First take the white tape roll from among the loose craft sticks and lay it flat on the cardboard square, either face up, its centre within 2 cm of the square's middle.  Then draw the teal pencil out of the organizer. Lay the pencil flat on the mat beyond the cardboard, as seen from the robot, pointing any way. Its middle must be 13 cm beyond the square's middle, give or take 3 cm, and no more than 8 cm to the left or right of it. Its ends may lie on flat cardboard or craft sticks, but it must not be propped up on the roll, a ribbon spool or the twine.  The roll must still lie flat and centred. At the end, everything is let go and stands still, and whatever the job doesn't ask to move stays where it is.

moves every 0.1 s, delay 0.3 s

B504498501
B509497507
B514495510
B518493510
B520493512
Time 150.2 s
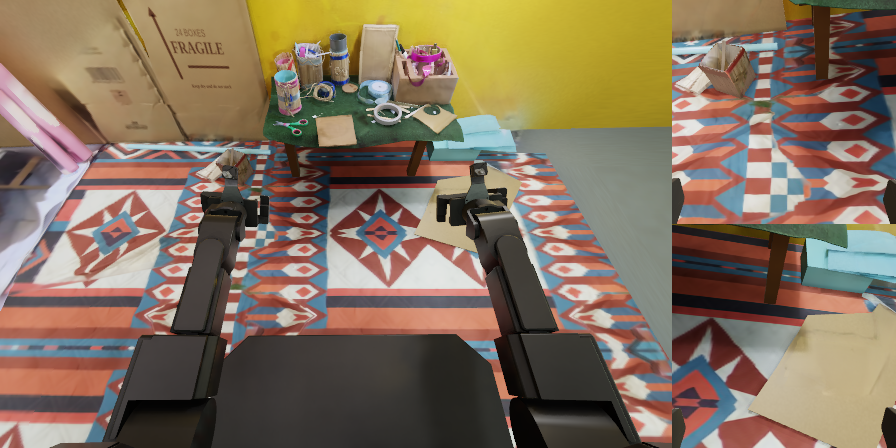C559 R576632349509555583599483500099e581606232 L440632350491553584599516501099e433607233

B521492512
B521492513
B521492513
B521492513
B521493512
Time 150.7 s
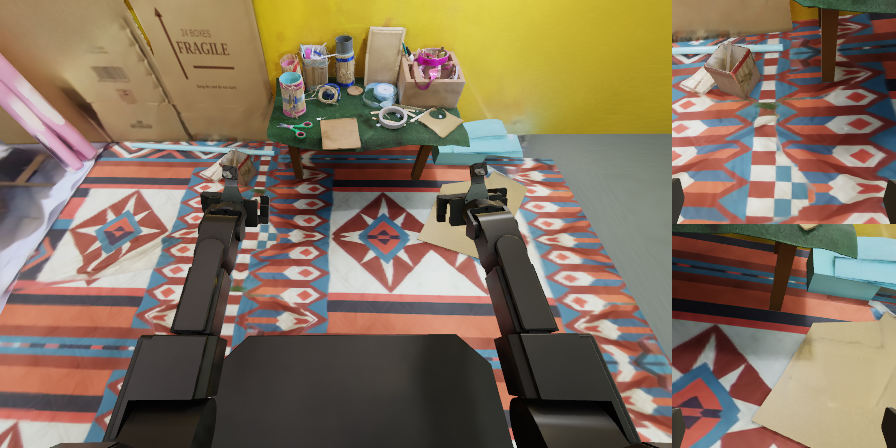C560 R577632350508555583599483502099e584606233 L441632349490553584599516502099e436607231

B521493512
B521493512
B521492513
B521492513
B521492513
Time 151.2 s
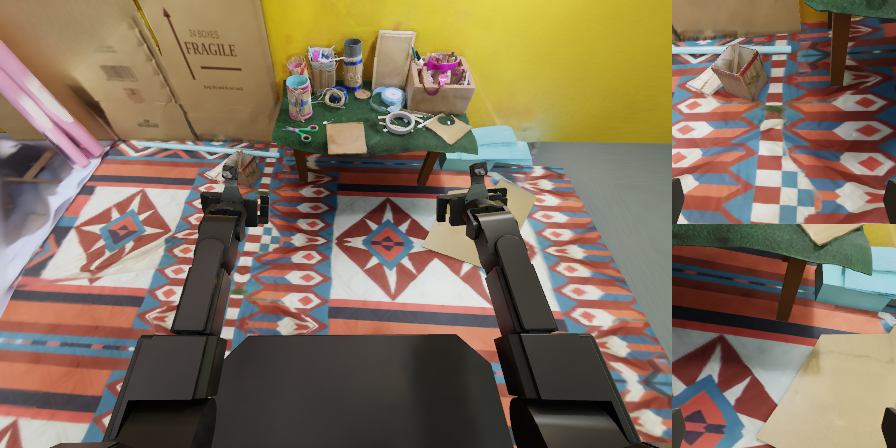C559 R576635353507555583598483503099e584609235 L439634350488553584599516504099e436609232

B521492513
B520492512
B520492512
B520492512
B521492512
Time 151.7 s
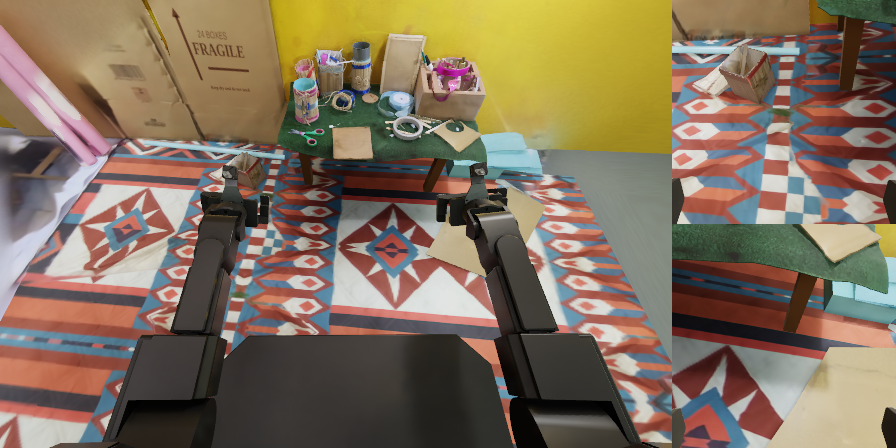C560 R574633348508555583599483501099e581607231 L438633348490553584599516502099e432608230

B521492513
B521492513
B521492513
B521492512
B521492512
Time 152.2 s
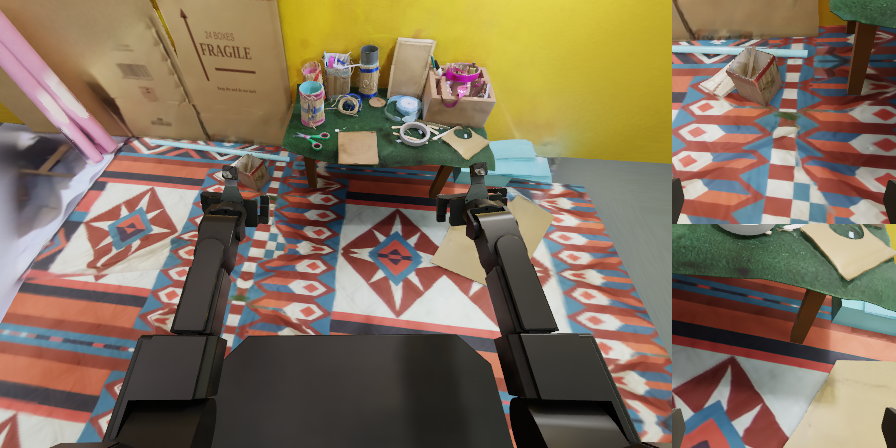C560 R574632351506555584598483504099e583606234 L438631347488553584599516504099e435606230

B521492512
B521492513
B520492513
B520492513
B520492512
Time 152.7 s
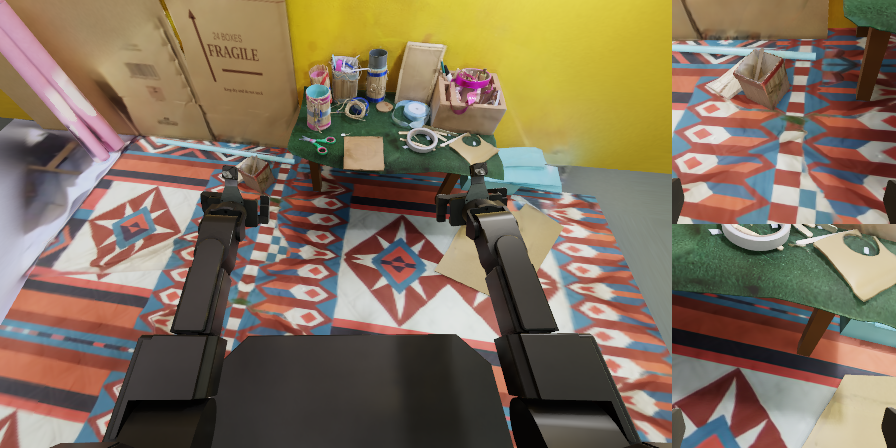C559 R574629354508555583599483502099e581603236 L437628352489553584599516503099e433603235

B521492512
B521492512
B521492513
B521492513
B521492513
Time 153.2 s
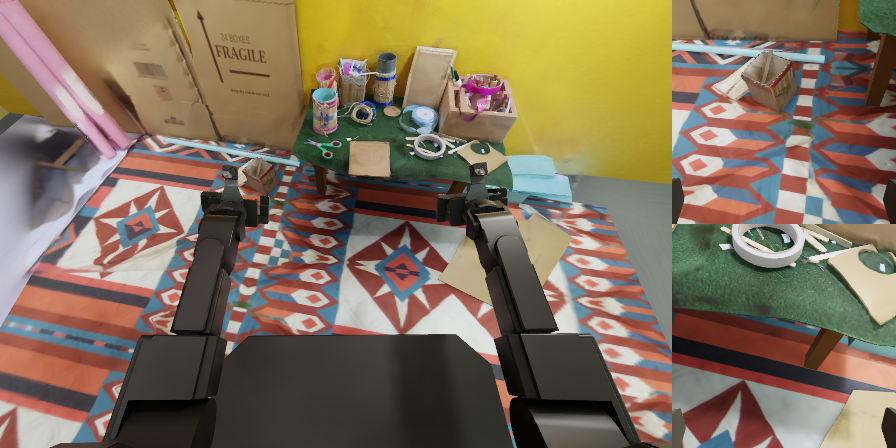C559 R574631346508555583599483502099e580605229 L437630345490553584599516502099e432605228

B521492513
B521492512
B520492512
B520492512
B520492513
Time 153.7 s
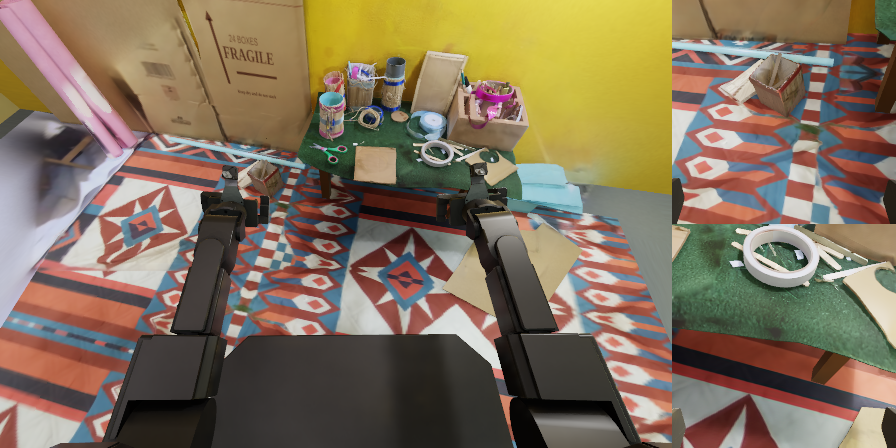C559 R576637348508555583599483501099e583611230 L440636347490553584599516502099e434611230

B521492513
B521492513
B521492512
B521492512
B520492512
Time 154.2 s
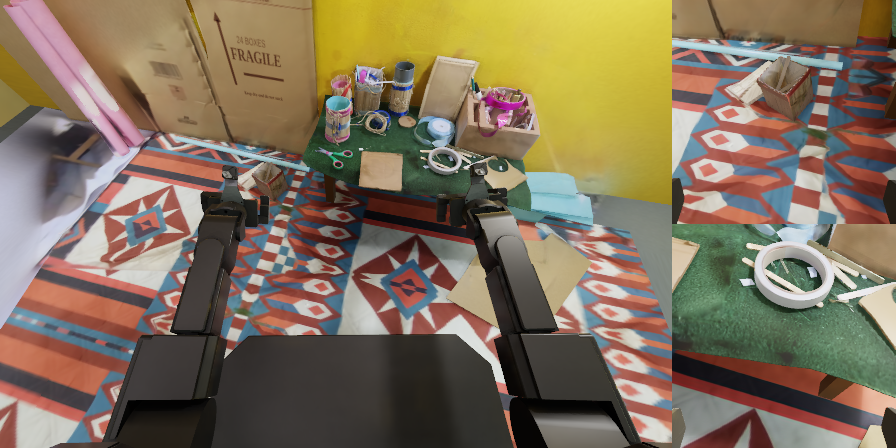C560 R574632349508555583599483502099e581606232 L438632348489553584599516502099e433607231

B520492513
B520492513
B521492513
B521491513
B521491512
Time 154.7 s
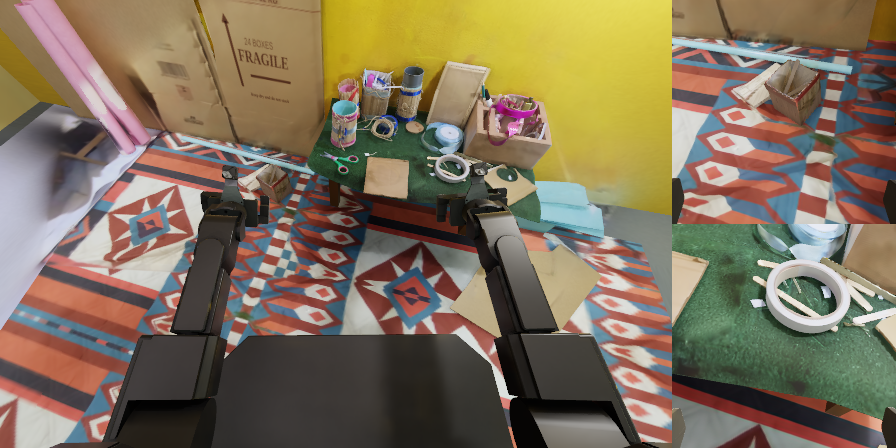C560 R576631347508555583599483502099e583605230 L440630346490553584599516502099e434605229

B521491512
B520492512
B520492512
B520492513
B520492513
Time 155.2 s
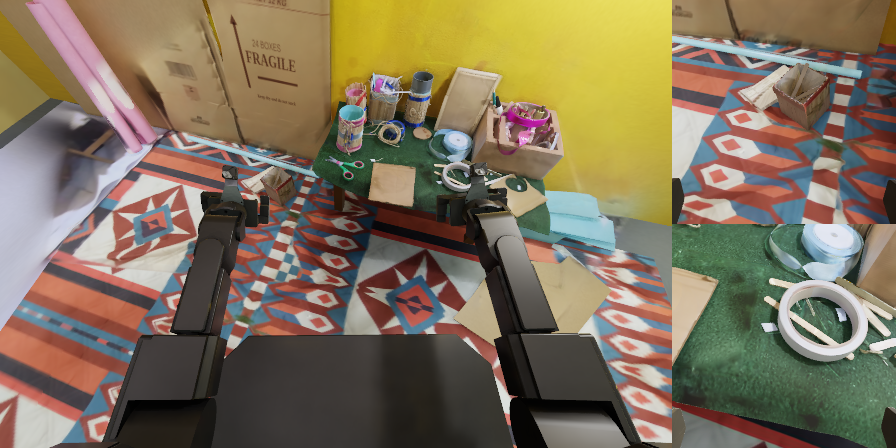C559 R576630352507555583599483503099e584604235 L440630350489553584599516503099e436605232

B521491513
B521491512
B521491512
B521491512
B520492512
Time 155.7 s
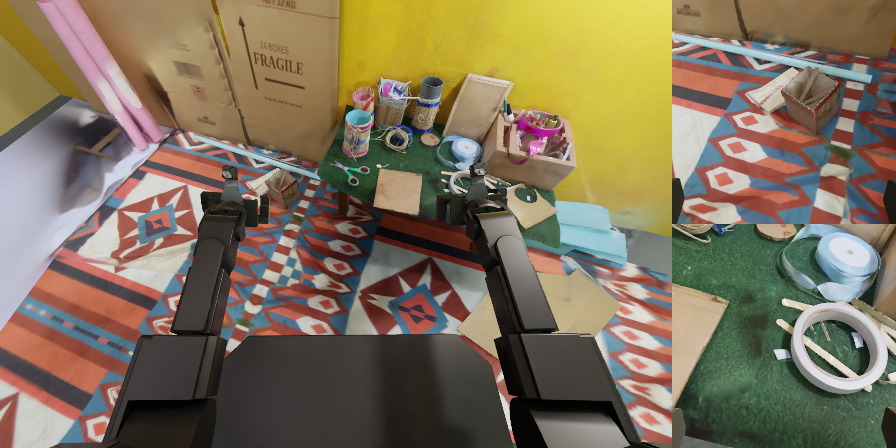C559 R577631350509555583599483501099e583605232 L440631350490553584599516501099e434606233

B520492513
B520492513
B520492513
B520492512
B521492512
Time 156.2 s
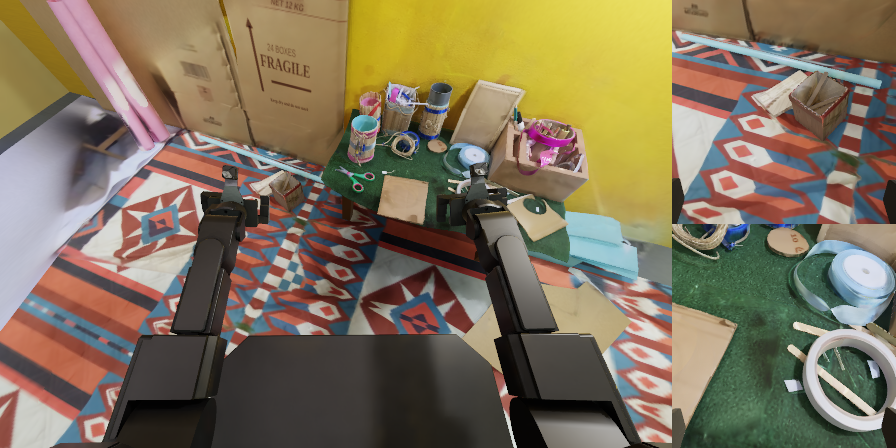C559 R574632350508555583599483502099e581606233 L437632349490553584599516502099e432607232

B521492512
B521492513
B521492513
B521492513
B521493513
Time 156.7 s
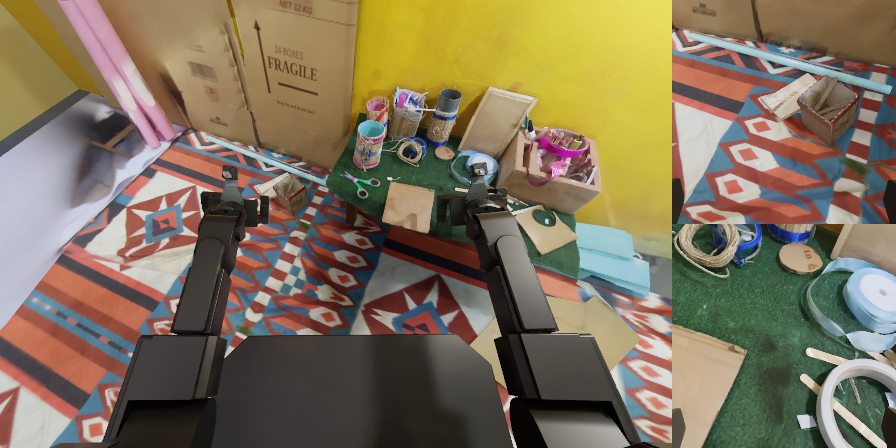C560 R576634348508555583599483501099e582607231 L440633348490553584599516502099e434608230

B521493512
B521493512
B521493512
B521493512
B521493513
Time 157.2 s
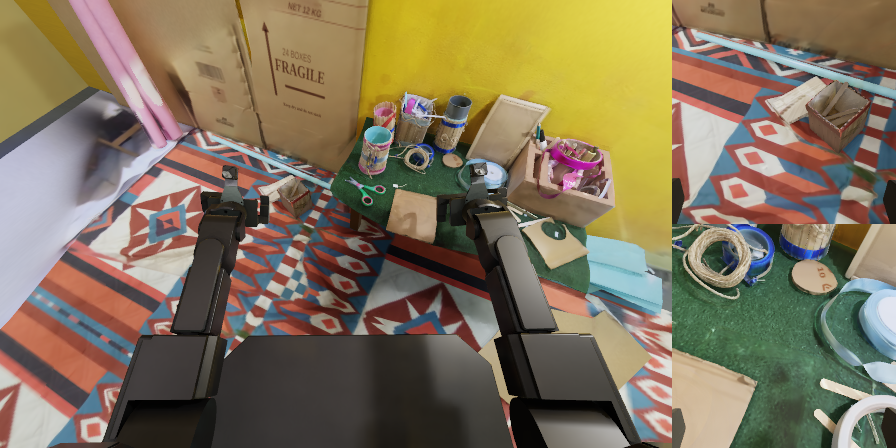C558 R575631353507555583598483503099e583605236 L439630350488553584599516504099e435605233

B521493513
B521493513
B521493513
B521493512
B516494509
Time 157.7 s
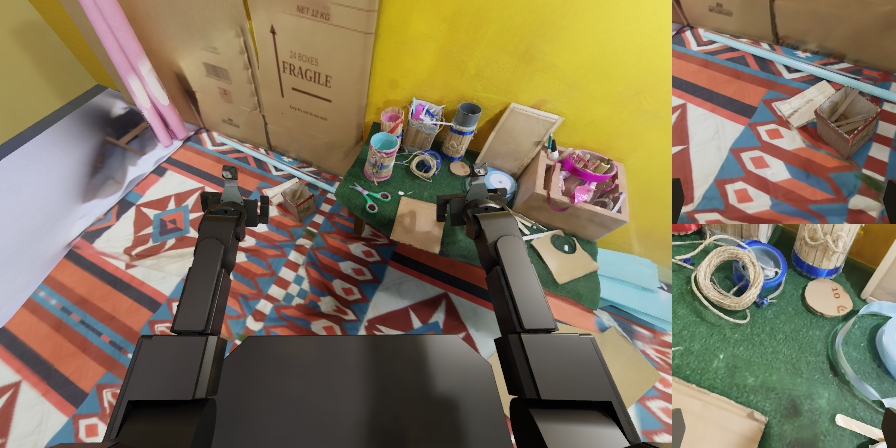C560 R574633349508555583599483502099e581607232 L438632348489553584599516502099e433607231

B511496505
B507497502
hold
hold
hold
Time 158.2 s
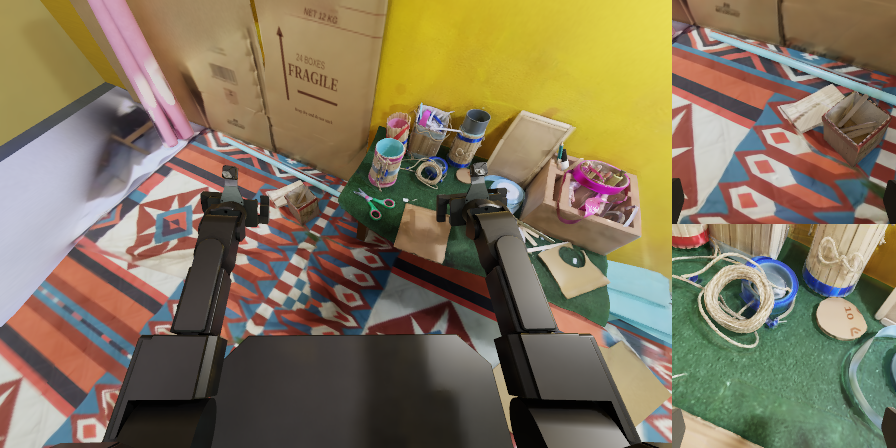C559 R575630351508555583599483502099e582604233 L438629349489553584599516503099e434604232

hold
R503499496497502501494
R507499491494503502494
R513494486492506505485
R517493479489508506488
R520493475488509506482
R520495474487509507489
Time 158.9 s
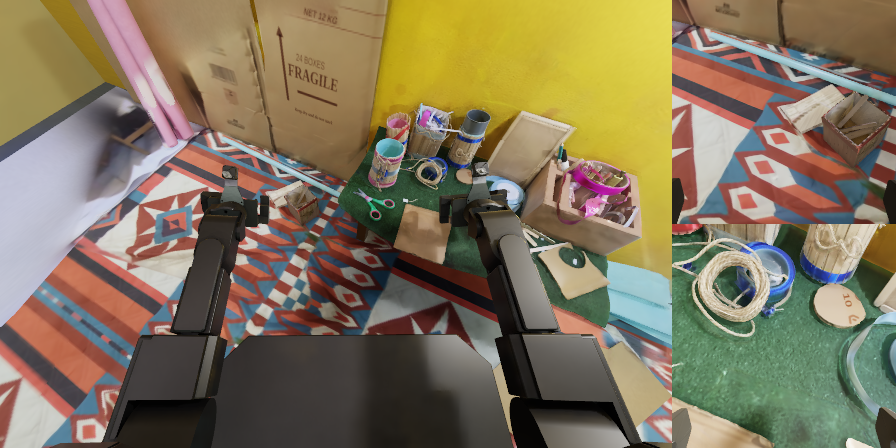C559 R577630348509563577599486500087e582604233 L438629349489553584599516503099e434604232

R521495475487509506482
R519495478489508505488
R514495485493505503494
R513496487494504502489
R513497487494504502489
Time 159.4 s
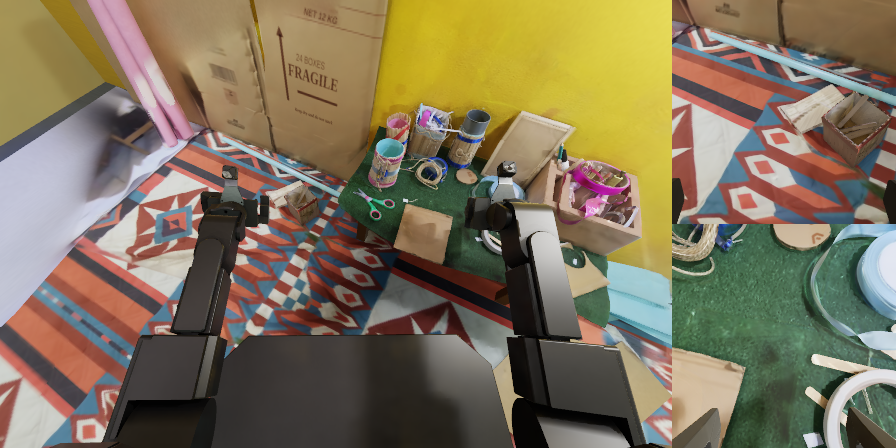C559 R585629336511581558599496487056e582604231 L438629349489553584599516503099e434604232

R515495489495504502494
R513495491496503501500
R512495493497503501500
R510496496
R510496497498502500496
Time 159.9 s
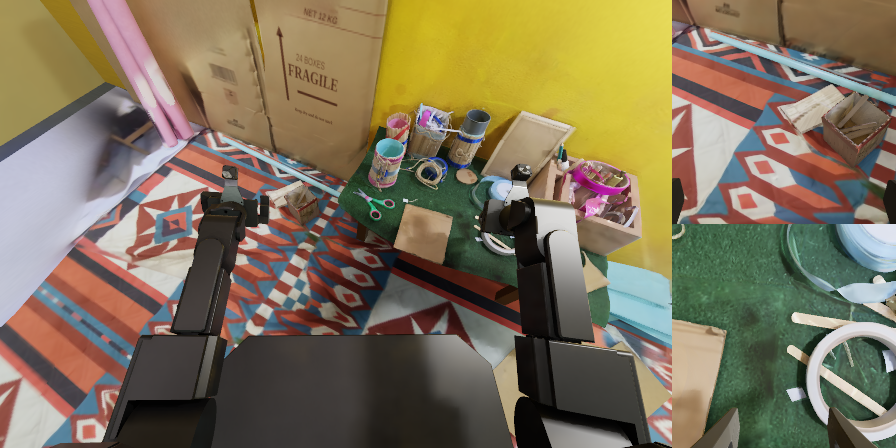C559 R588629331510587548598499481044e583604231 L438629349489553584599516503099e434604232

R510496495497503500500
R511495495497503500500
R510494497e512496500
R508493501e512496500
R506494501
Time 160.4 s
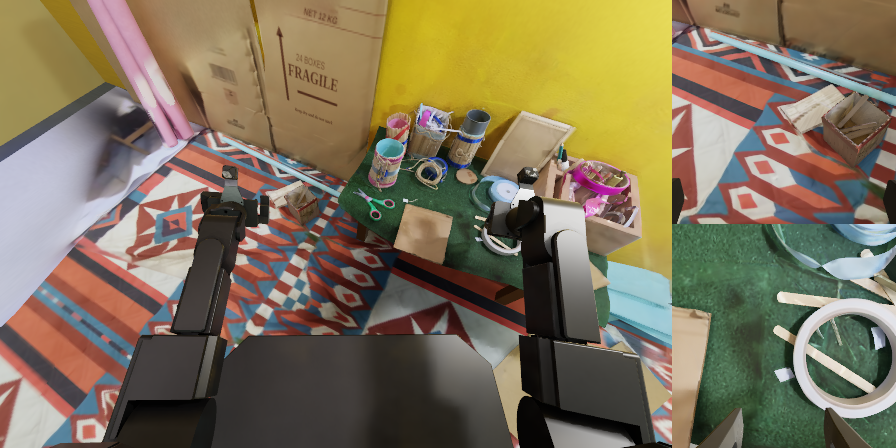C559 R590629327509591541598500478040e584603230 L438629349489553584599516503099e434604232

R501497501
R502497501
R502497501
R502498500
R502498500
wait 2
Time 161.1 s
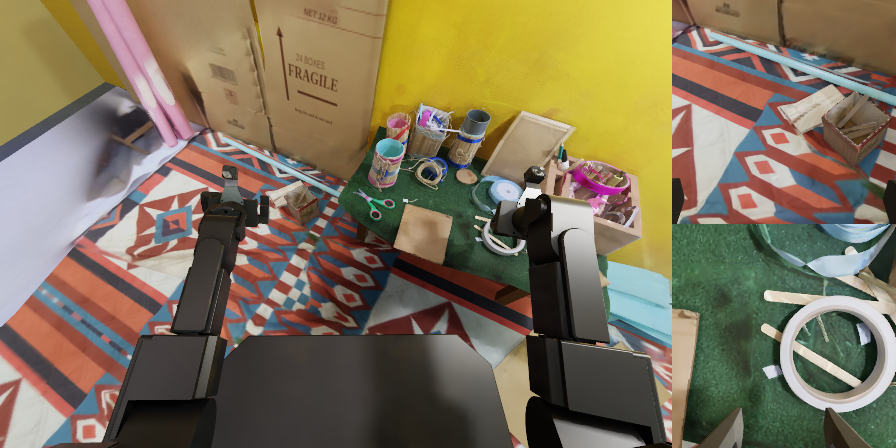C559 R592628327510590541597499477040e586603230 L438629349489553584599516503099e434604232

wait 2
R501509505
R503518509
R504530512
R504532514
R502523511
R501520507
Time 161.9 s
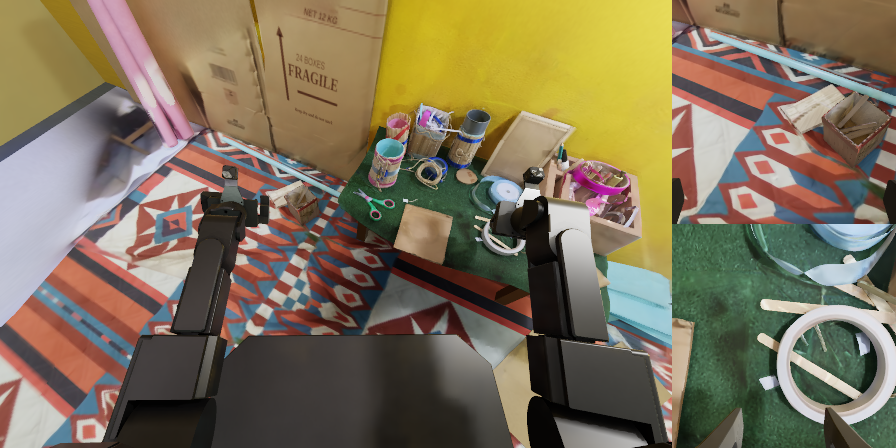C559 R594633330511590543597499477040e587602231 L438629349489553584599516503099e434604232

R500518507
R499518506
R499515506
R498510505
R497508504
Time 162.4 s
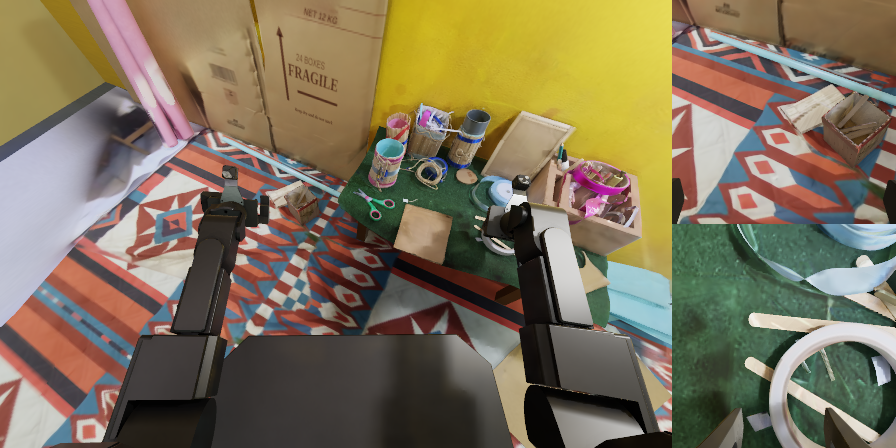C559 R595642333511590542597499476040e587602234 L438629349489553584599516503099e434604232

R496507504
R496509503
R496509503
R495509503
R495507503
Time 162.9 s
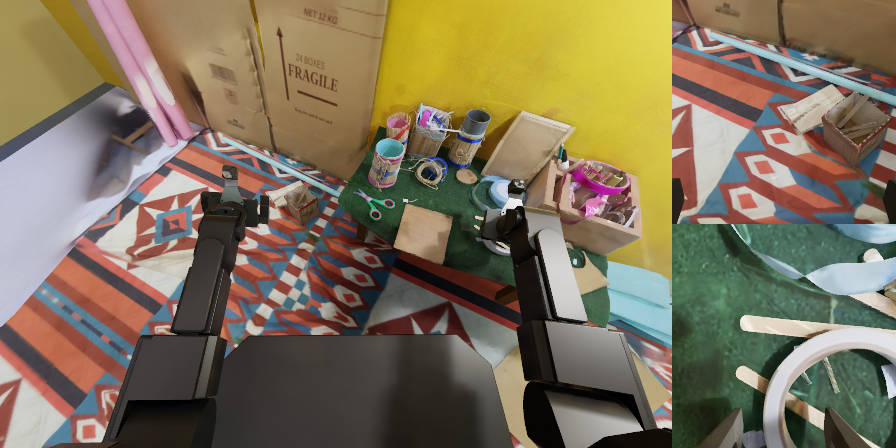C559 R596646334512590542597498476040e587602235 L438629349489553584599516503099e434604232

R495504503
R495502504
R494501504
R495501504
R497500503
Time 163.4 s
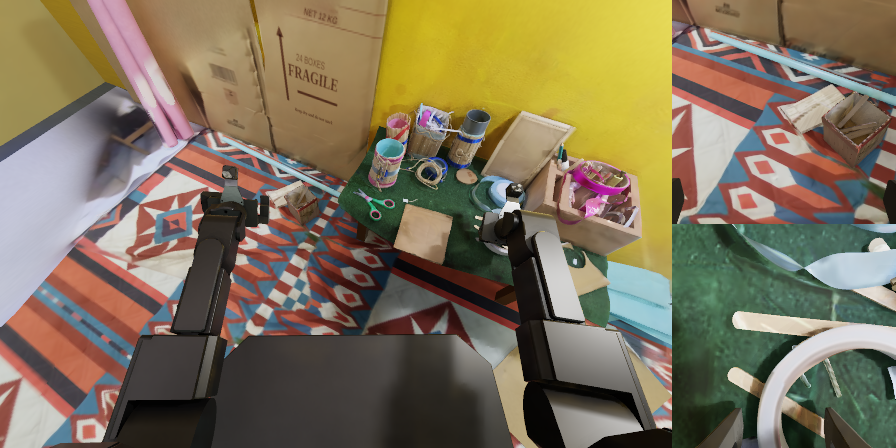C559 R596648334512590542597498476040e587602235 L438629349489553584599516503099e434604232

R497501501
R497501500
R497501500
R497501500
R497501500
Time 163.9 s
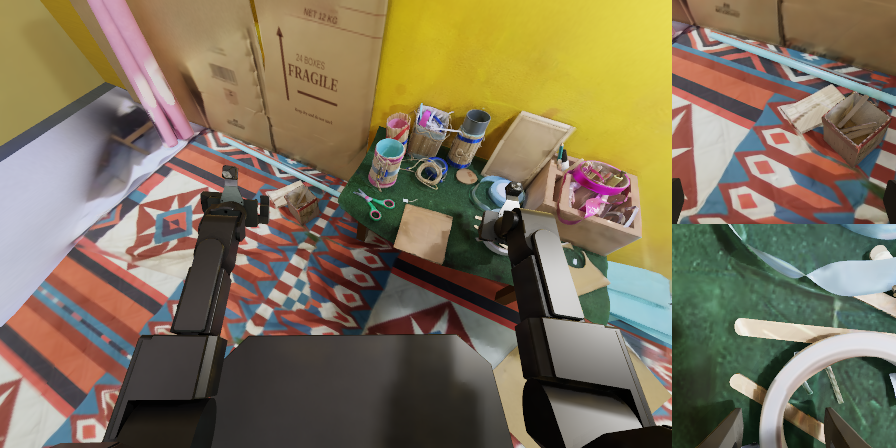C559 R596648335511590542597498476040e586602236 L438629349489553584599516503099e434604232

hold
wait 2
R500499500500500501460
R500500500500500501460
R501499500500500500475
R501500500500500500489
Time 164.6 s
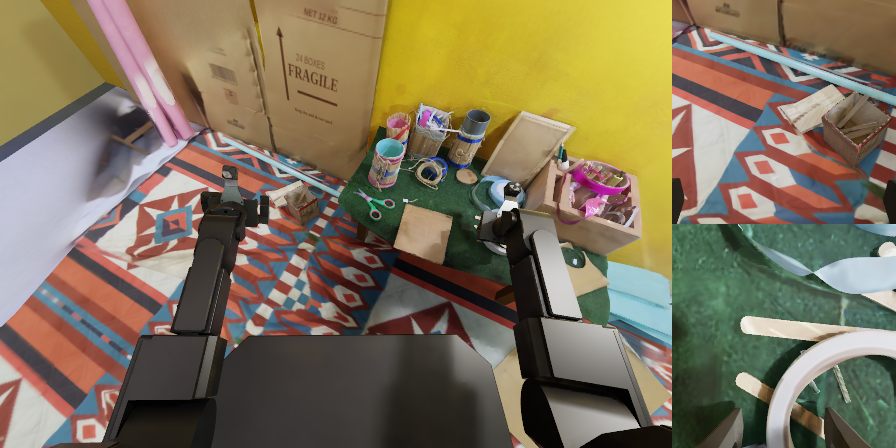C559 R595648335511590542597499477025e586602236 L438629349489553584599516503099e434604232

R502499500500500500489
R501500500500500500489
R501492500
R501485500
R495474501
R490464503
R488467505503500499490
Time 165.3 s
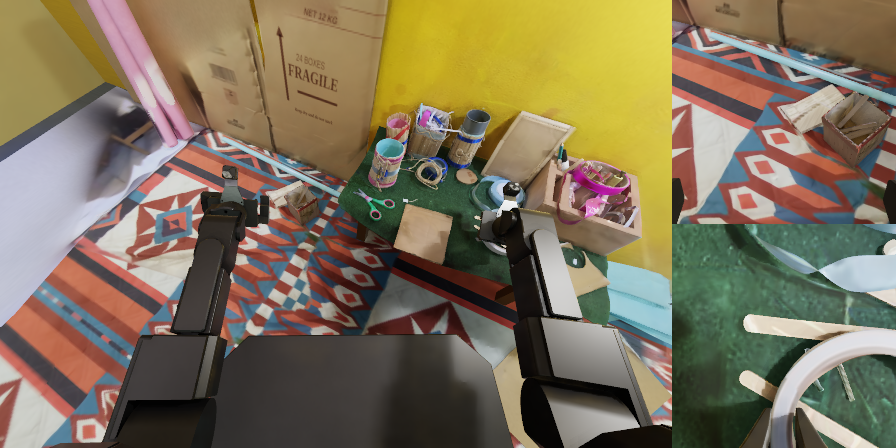C559 R594647334510591540597500477011e586602236 L438629349489553584599516503099e434604232

R487475505
R491486504
R496492503
R499496502
R499496501
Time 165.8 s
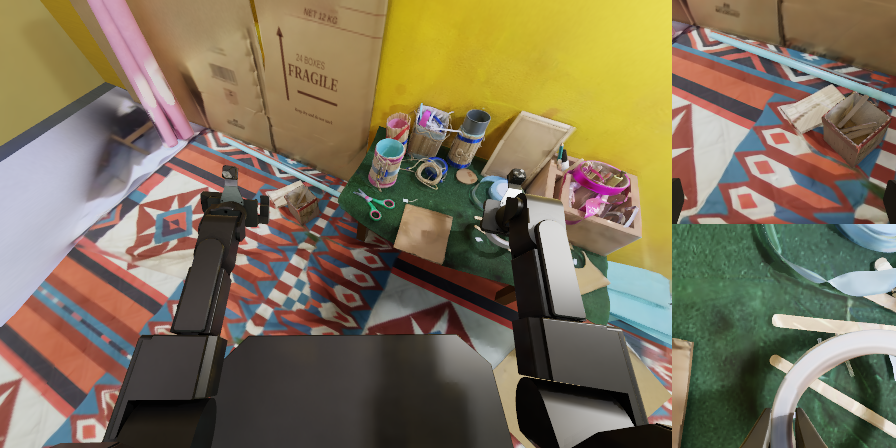C559 R590637335510591541597500477011e585603237 L438629349489553584599516503099e434604232

R499496501
R500496501
R499498501
hold
hold
hold
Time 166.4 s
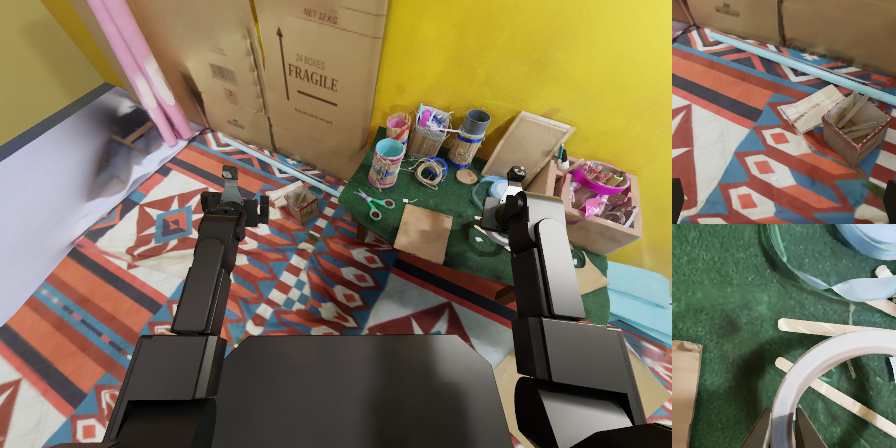C559 R590636335510591541597500477011e584603237 L438629349489553584599516503099e434604232

hold
R490500500500498500490
R480500500500497500490
R468500501500496501490
R464502500500495501490
R463502500500494500490
R464503499499494500490
R464503498499495501490
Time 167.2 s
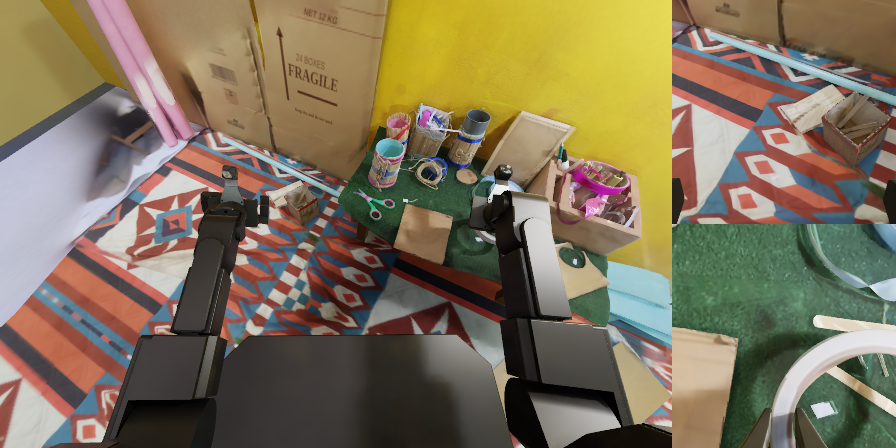C559 R580635336508590542598500482011e580604237 L438629349489553584599516503099e434604232

R464503499499495501490
R463502499500495500490
R464502500500495500490
R463505500499494501490
R468508500499495500490
